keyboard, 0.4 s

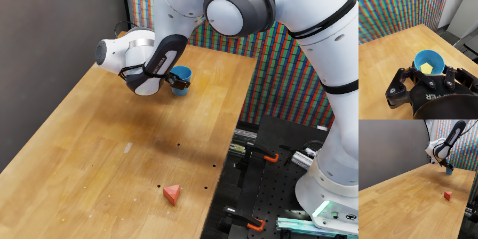R 8 763 905, 65 62 44, 57 -3 -82, 74. Camera 822, 0 73 68, 100 0 0

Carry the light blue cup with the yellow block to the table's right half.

> s1 z10
